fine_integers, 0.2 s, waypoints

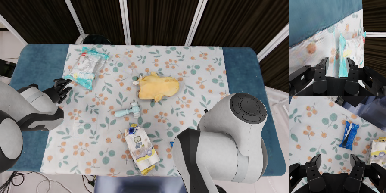R 347 -206 197, 0 0 -100, -50 87 0, 60. L 601 399 39, 77 -28 -57, 53 -20 82, 38. Camera 229 -11 842, 38 2 -92, 5 -100 0
34733,-20583,19725,8160,-30333,19,5992,60068,39876,3916,18581,12976,6873,3771

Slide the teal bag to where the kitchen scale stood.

34733,-20582,19725,8163,-30321,-1,5993,61975,39968,3689,18310,12832,6961,3765
